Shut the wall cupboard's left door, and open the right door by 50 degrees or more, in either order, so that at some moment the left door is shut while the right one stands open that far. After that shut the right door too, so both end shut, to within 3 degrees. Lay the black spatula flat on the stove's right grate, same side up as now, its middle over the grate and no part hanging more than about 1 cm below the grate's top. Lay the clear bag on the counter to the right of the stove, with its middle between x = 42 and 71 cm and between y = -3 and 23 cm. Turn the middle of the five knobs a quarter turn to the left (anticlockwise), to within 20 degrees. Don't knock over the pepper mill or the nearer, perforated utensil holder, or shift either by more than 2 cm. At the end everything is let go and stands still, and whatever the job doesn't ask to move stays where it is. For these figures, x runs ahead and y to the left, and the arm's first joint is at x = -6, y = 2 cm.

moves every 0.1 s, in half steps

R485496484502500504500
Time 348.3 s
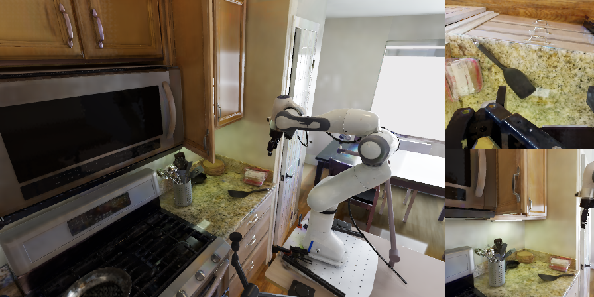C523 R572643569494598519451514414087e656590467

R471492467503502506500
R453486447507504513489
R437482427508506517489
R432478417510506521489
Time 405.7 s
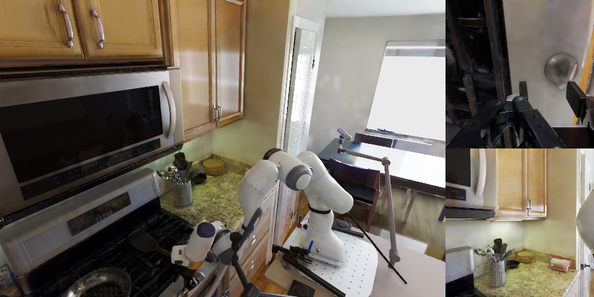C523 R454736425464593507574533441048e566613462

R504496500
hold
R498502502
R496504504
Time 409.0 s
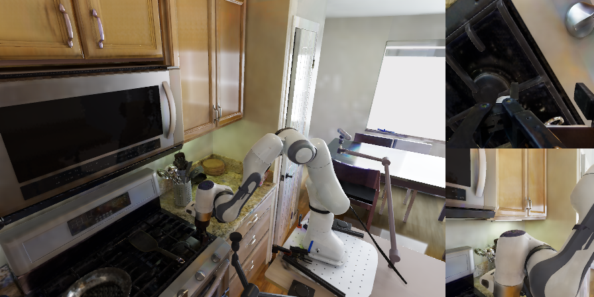C523 R472725481487599509536513408064e577595484

R544482561493526507505
R546480563491528509505
R549480571491532509500
R540482558493526509500
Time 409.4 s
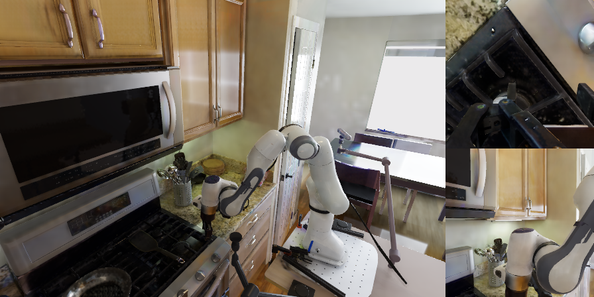C523 R478724491487599508524511404069e581592487

R542480561493526507500
R544480561493528509500
R549480571493532509500
R539482556495526510500
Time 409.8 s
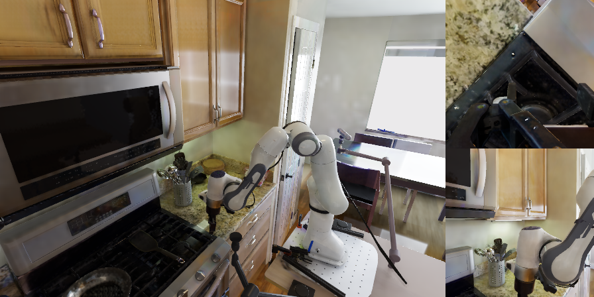C523 R484724501487599507512508401069e585589490

R542480561495526508505
R542480561493528509505
R545478571493532509505
R537480556495526510500
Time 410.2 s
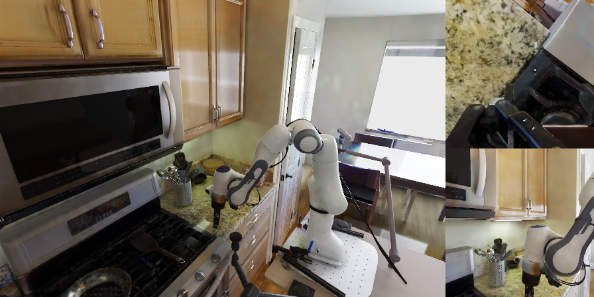C523 R490723511487599506499506400074e589588493

R540478560495526510500
R540478560495528510500
R545478571493532509500
R537480556495526508500
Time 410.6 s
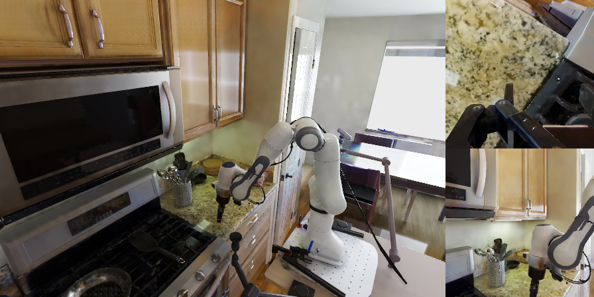C523 R496722521486599505486503401074e593586496

R538480560495526510500
R538478562495526510500
R543478573495530510500
R534478558497522508500
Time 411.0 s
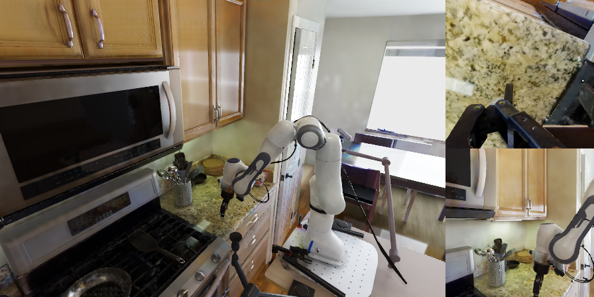C523 R502722531486599504473500404074e596585498

R536478562497522510507
R538478564497524510507
R543478573497528510507
R536480560497520508500
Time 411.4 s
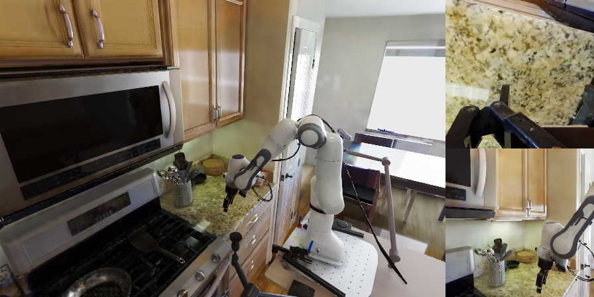C523 R507721541485599504461497408081e599584500

R538478562497522510500
R538478564497524510500
R543478575497526510500
R534478560499520508500
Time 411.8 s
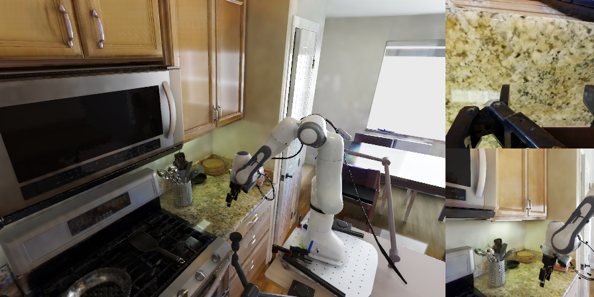C523 R513720552483599503450494414081e601584502

R538478562499520510500
R540478564497522512500
R545478573497526512500
R536480560499520510500
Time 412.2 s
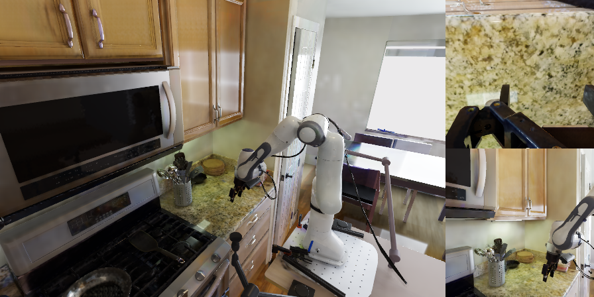C523 R519719562481598503440491421081e603583504

R540480562501520512505
R542480563500522516505
R549480573500524518505
R540480558501520514500
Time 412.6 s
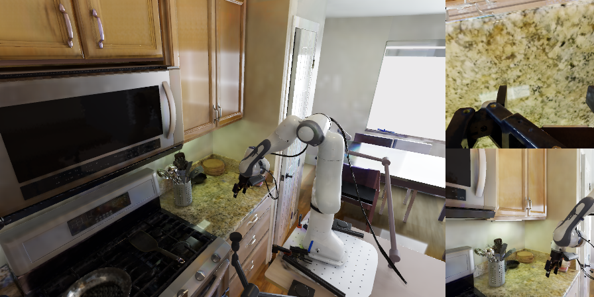C523 R525719571476597503431486429086e604583506

R544480561502520516500
R544478563502522518500
R551480572502524520500
R544482559502520516500
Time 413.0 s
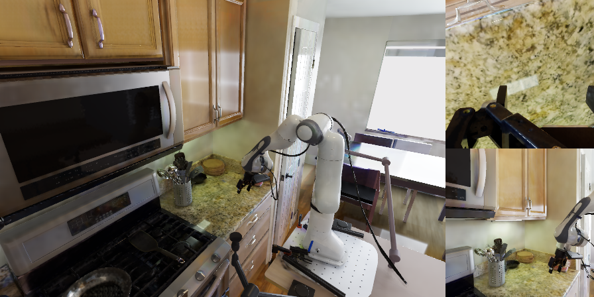C523 R532719580469595505425479437086e605583507

R548482561504520519500
R550482565504522521500
R553484572506524523500
R562486581506526523500
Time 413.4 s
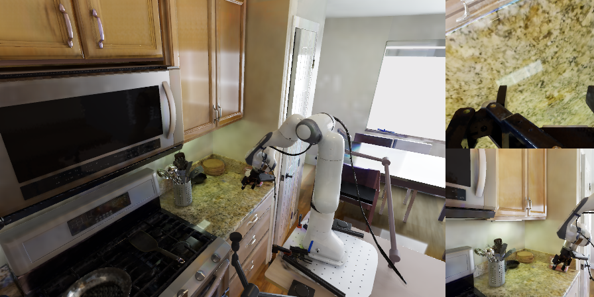C523 R539718589460591508421470447086e607583509

R564486585506528523500
R560488584506528521500
R558490586504526522500
R553492588502526524500
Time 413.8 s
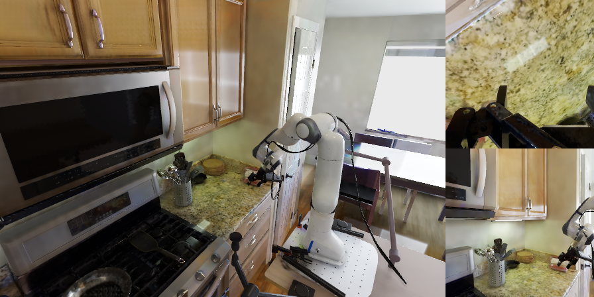C523 R549716599450585517418460459086e609583511

R553496588502524522500
R557500592502526522500
R557504594502526522500
R555506592500524520500
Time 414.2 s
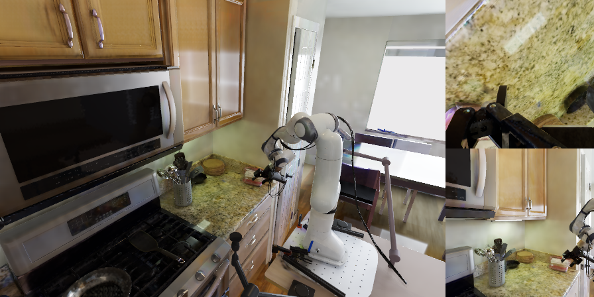C523 R558715609442577524420449470086e609584515

R557510594502526520500
R559512594502528522500
R552514584502524520500
R556520586502524522500
